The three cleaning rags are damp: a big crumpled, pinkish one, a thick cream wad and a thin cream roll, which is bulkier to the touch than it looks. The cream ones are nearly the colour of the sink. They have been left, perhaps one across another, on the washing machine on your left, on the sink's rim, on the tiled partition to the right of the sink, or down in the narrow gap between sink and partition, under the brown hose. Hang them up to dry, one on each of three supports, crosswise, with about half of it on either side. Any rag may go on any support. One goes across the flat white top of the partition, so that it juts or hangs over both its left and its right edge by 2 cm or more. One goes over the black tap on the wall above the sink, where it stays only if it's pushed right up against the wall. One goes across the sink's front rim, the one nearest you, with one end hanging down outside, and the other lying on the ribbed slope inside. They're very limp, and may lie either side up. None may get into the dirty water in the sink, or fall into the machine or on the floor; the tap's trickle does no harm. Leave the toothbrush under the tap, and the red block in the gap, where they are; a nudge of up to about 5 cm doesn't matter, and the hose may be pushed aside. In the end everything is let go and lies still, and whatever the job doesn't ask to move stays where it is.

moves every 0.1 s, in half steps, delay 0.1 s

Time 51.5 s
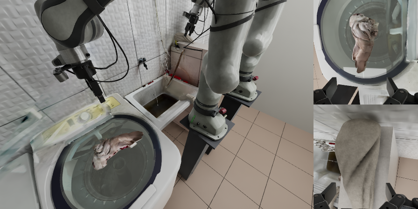C545 R565591556467593483557534575088e626489461 L427594353514597483440522576088e531487364

R494508498
R491510498
R491512498
R491510498
R496504499
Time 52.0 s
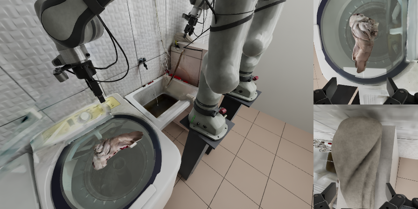C545 R564594556466593484557534575088e625490462 L427594353514597483440522576088e531487364

hold
R497498500502500501460
R497498500502500501460
R498498499500500500460
R500498497499500502460
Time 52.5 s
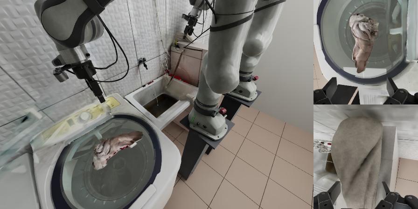C545 R564594556466593484557534575066e625490462 L427594353514597483440522576088e531487364

R500498497499500502460
R500498500500500500460
R500498500500500500460
R500500500500500500460
hold
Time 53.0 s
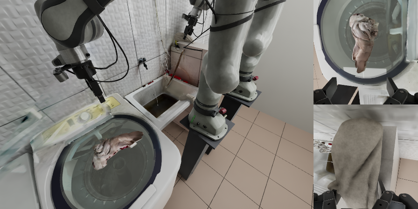C545 R564594556466592484557534575064e626489461 L427594353514597483440522576088e531487364

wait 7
R503480497
R505458494
R512432486
R514424483
R519418472
R520412462500502497490
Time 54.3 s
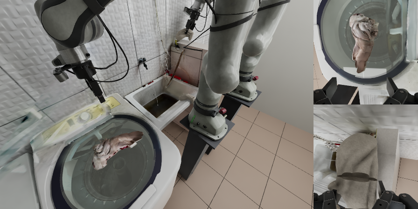C545 R566578552465592484557535575064e633486454 L427594353514597483440522576088e531487364

R521422439498516496490
R519440422498526496490
R514470431500522497490
R508482457501514498490
R504490480500508497490
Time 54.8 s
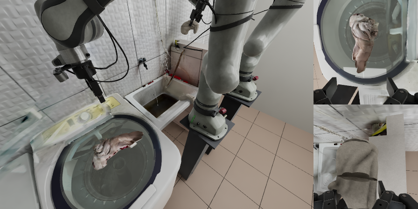C545 R570564537465593488569535564064e647483440 L427594353514597483440522576088e531487364

R503492484500506497490
R504488483501506498490
R506490484500506500490
R503494487
R502496488501504498490
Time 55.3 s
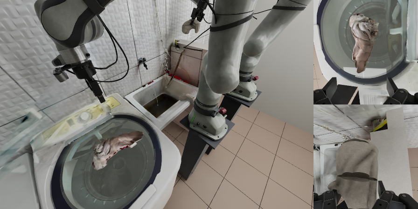C545 R571562533465593488572535560064e650483436 L427594353514597483440522576088e531487364

R502494488501506498490
R503492490
R504494495
hold
hold
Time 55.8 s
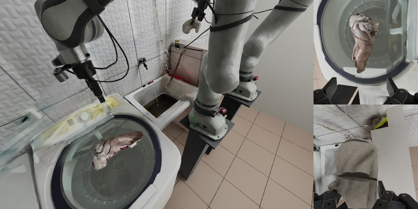C545 R571561531465593489573534559064e652483434 L427594353514597483440522576088e531487364

hold
R477502483498514499490
R452504467494530498490
R456504468496520499490
R461504472496520499490
R458504472493530499490
R461504472497520500490
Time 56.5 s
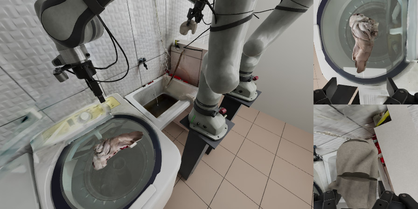C545 R561562524465593492586536537064e652483432 L427594353514597483440522576088e531487364

R458506469497520500490
R457504471493530499490
R461504472497520497490
R457504471498520499490
R458504472493530499490
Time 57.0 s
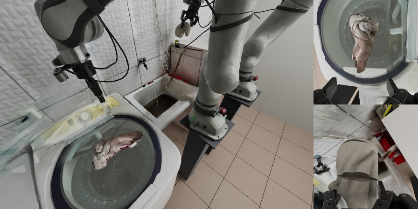C545 R550563516465593496592535518064e651483429 L427594353514597483440522576088e531487364

R462504473496520499490
R457506474496520499490
R453508478493530499490
R458508478496520499490
R454508477497518500490
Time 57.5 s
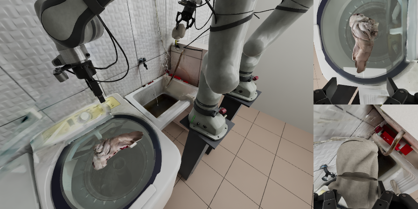C545 R537565508465594499594535494064e648483429 L427594353514597483440522576088e531487364

R453508481494526500490
R451508477496520499490
R446510477496518502490
R448508484495522503490
R434514476495522503490
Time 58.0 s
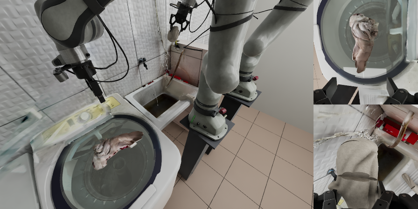C545 R525567502464593501590535473064e642483430 L427594353514597483440522576088e531487364

R428518473495522503490
R433516483496524505490
R435516484496524502490
R432516479496524502490
R429516482495522503490
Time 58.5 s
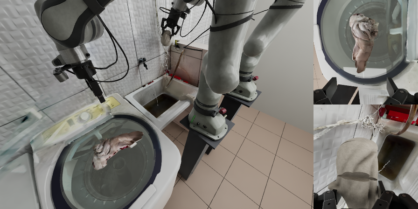C545 R507572496462593504581535453064e633483435 L427594353514597483440522576088e531487364

R433516483495522503490
R433518483496524502490
R431516483496524502490
R432518481496522505490
R435526490496516505490
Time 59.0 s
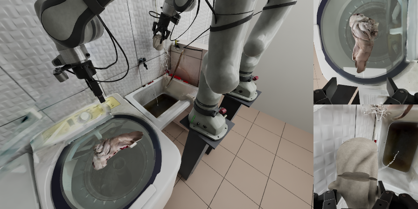C545 R492576491461592507569534436064e624485441 L427594353514597483440522576088e531487364

R440532496496512505490
R457524501496506502490
R468524507497500503490
R475522505
R472528505497498503490
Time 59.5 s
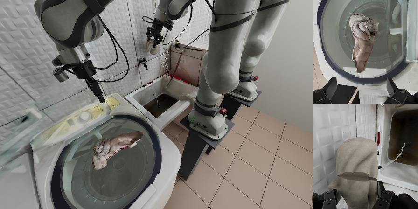C545 R482583491459591507565534432064e616488447 L427594353514597483440522576088e531487364

R479518503
R485510505497500503490
R487508502
R485514503
R485514503500498503490
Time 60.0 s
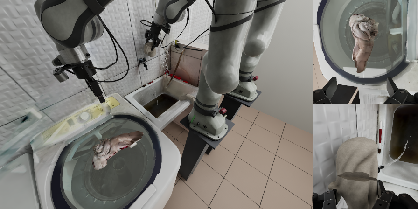C545 R478587491458591505565533431064e612490450 L427594353514597483440522576088e531487364

R486510504
R489510504
R487512502499498502490
R487508502
R493504502
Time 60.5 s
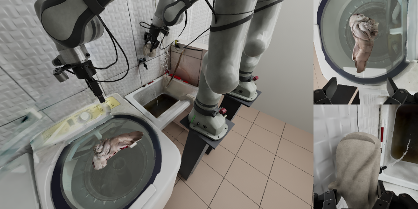C545 R476590492457590504565534432064e609492452 L427594353514597483440522576088e531487364

R496500502
hold
hold
R481502489
R465504476501502498490
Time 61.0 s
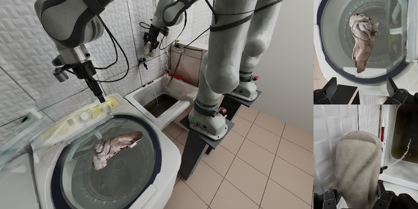C545 R474590491457590504565534432064e607493452 L427594353514597483440522576088e531487364

R455506470504502495490
R457506474505502494490
R460502479504504495490
R460504476
R476504485
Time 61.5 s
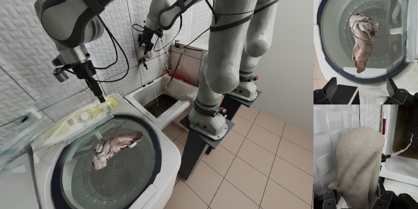C545 R463591483459591507565534432064e600497452 L427594353514597483440522576088e531487364

R481510492505502494490
R483514496508504491490
R478512489508504494490
R488516498511506491490
R501518508513508488490
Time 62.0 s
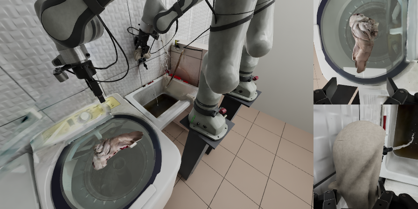C545 R460594481464593513565534432064e595500451 L427594353514597483440522576088e531487364

R498518506512506486490
R495512503505504494490
R501510508505504494490
R503512505509504492490
R502516504511506491490
